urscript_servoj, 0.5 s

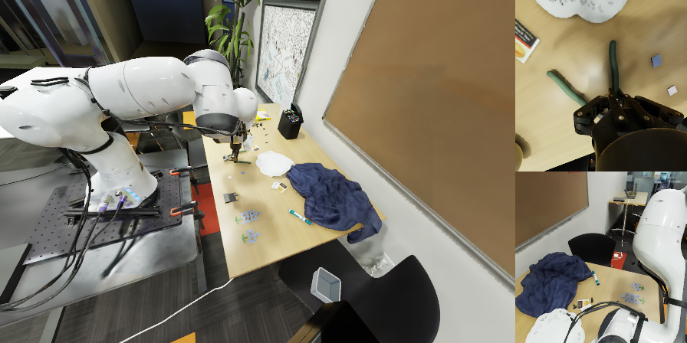R joints -22 74 43 -108 -86 139 -72, 474 247 17, 0 0 -100, -53 -85 0, 15. Camera 250 -507 754, 33 61 -73, 92 -37 10
servoj([-0.3838, 1.2951, 0.7480, -1.8805, -1.4970, 2.4245, -1.2604])
rq_move(212)

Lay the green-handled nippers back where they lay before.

servoj([-0.3838, 1.2957, 0.7521, -1.8797, -1.4957, 2.4159, -1.2614])
rq_move(150)
